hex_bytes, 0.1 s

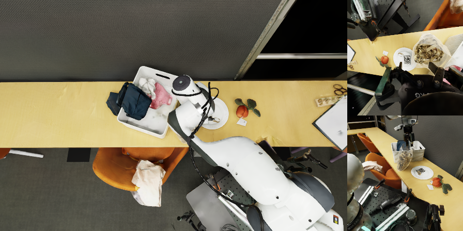R 118 924 300, 27 96 -2, -96 27 7, 88. Camera 1182, -1 95 30, 100 1 0

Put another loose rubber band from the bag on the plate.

7FA80E8347E18087EF009
